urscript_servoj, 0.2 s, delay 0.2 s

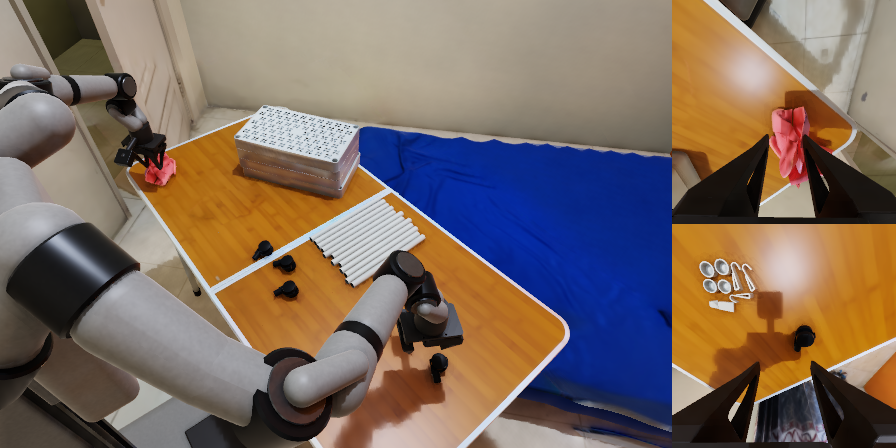R joints -44 43 -51 -85 -8 53 -61, 501 -285 101, 4 -3 -100, 88 -48 5, 62. L joints -16 75 -19 -61 -85 -66 -7, 264 597 74, 0 0 -100, -65 76 0, 41. Camera 134 -507 860, 40 56 -73, 82 -58 0
servoj([-0.7728, 0.7558, -0.8952, -1.4751, -0.1446, 0.9271, -1.0629]) # right
rq_move(80) # right
servoj([-0.2708, 1.3164, -0.3382, -1.0599, -1.4791, -1.1477, -0.1263]) # left
rq_move(140) # left

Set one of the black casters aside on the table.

servoj([-0.7548, 0.6274, -0.8262, -1.2732, -0.2149, 0.8618, -1.0772]) # right
rq_move(97) # right
servoj([-0.2662, 1.3393, -0.3415, -1.0919, -1.4543, -1.1267, -0.1327]) # left
rq_move(137) # left
